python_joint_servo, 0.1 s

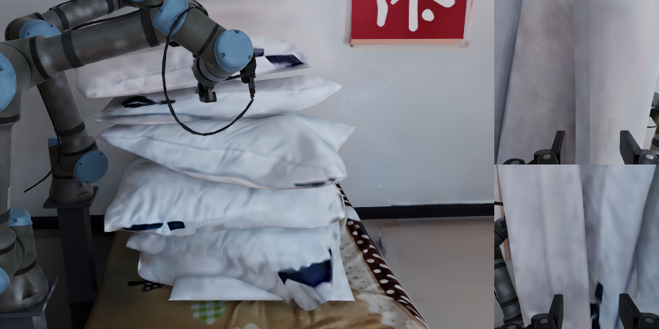R joints -90 -100 -65 -139 153 -40, 471 -211 674, -22 90 -38, 13 -36 -92, 53. L joints -52 -75 -89 -148 28 45, 434 177 676, 32 -89 -33, 11 -31 95, 52. Camera 487 -1535 950, 7 93 -35, 100 -8 0
right.servo_j([-1.578, -1.742, -1.141, -2.433, 2.676, -0.696])
right.gripper.move(0.053)
left.servo_j([-0.913, -1.316, -1.546, -2.584, 0.480, 0.780])
left.gripper.move(0.052)

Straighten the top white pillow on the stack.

right.servo_j([-1.575, -1.754, -1.132, -2.461, 2.687, -0.727])
left.servo_j([-0.919, -1.322, -1.549, -2.587, 0.470, 0.780])
left.gripper.move(0.053)
